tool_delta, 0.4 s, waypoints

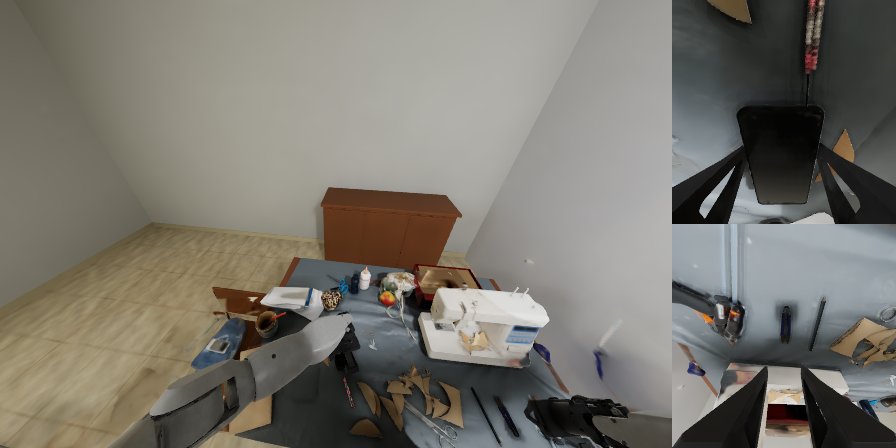R 585 753 152, 0 97 26, -100 1 -4, 39. L 36 869 356, 0 100 0, -95 0 -32, 80. Base. Camera 882, 1 55 83, 100 -1 0

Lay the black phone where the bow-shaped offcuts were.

R500500500500500500501 L500499498500500501510 B500500500
